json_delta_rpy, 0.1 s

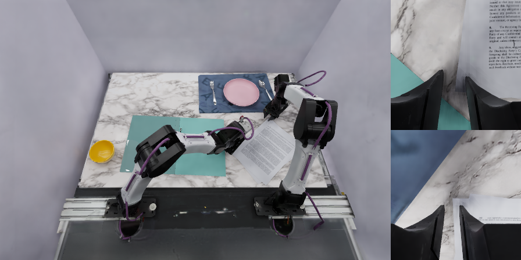R 438 -350 21, 19 -18 -97, -76 -65 -3, 21. L 281 -139 18, 44 -53 -73, -76 -65 0, 30. Camera -108 44 852, 49 -1 -87, -1 -100 0

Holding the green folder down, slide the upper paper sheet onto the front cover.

{"right": {"position": {"x": -0.8, "y": 0.5, "z": -1.0}, "rotation": {"roll": 0.0, "pitch": 0.2, "yaw": 0.0}, "grip": 0.27}}
